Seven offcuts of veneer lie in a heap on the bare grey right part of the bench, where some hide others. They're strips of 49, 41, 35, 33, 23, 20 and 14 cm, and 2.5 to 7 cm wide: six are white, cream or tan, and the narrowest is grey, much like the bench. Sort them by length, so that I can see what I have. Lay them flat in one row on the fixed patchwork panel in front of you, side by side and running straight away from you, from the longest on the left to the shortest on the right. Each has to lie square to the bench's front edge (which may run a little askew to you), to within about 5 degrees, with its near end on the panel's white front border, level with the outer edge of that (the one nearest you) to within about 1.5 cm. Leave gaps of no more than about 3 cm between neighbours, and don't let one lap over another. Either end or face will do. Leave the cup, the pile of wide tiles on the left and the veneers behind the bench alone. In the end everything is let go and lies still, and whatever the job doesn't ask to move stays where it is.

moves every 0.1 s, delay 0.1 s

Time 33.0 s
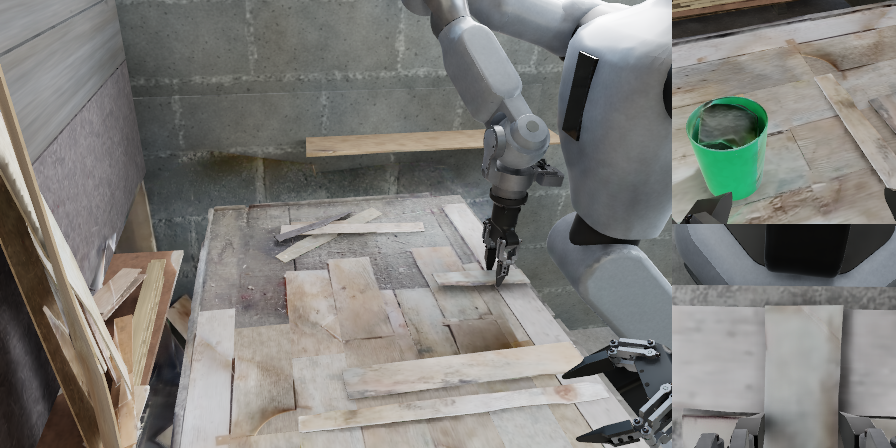C530 R582660473501600500517500401045e545526529 L567624357421558517519498598090e710565379

R499500500500500500507
R500500500500500500505
hold
hold
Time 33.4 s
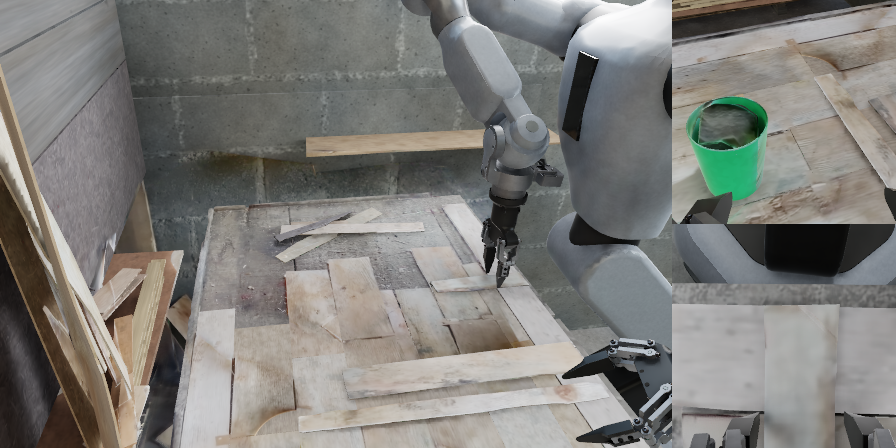C530 R581660472500600500517500401052e545526529 L567624357421558517519498598090e710565379

hold
R500490500
R500481500
R487472505500498500500e505494535
R476470512e509494549
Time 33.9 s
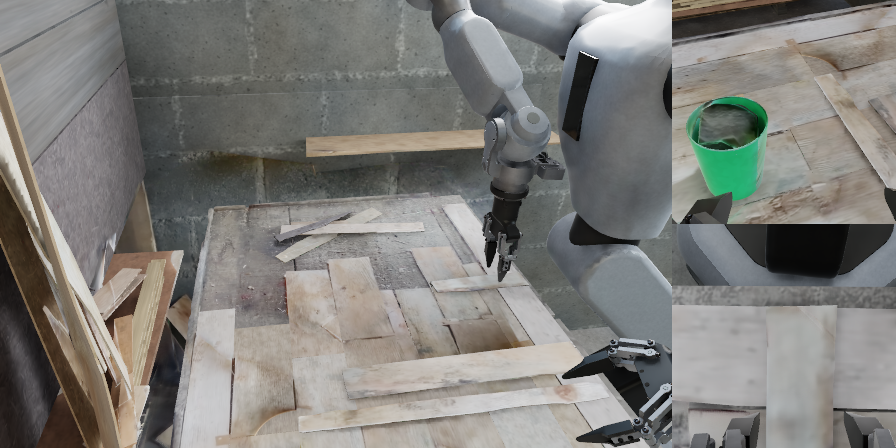C530 R581655473501600501517500402052e546523533 L567624357421558517519498598090e710565379

R457478519499497500500
R444486527499494501500
R434494533500494501495e519497551
R434498534500493501495e516506546
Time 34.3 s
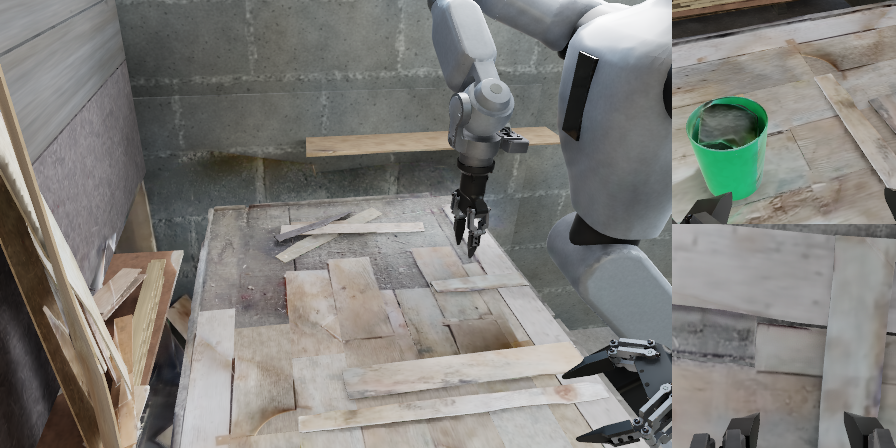C530 R563647482501600500526500403052e551520553 L567624357421558517519498598090e710565379

R434501534500493501493
R436502534500492500495
R434501534500492500494
R433500535500493501500e507514520
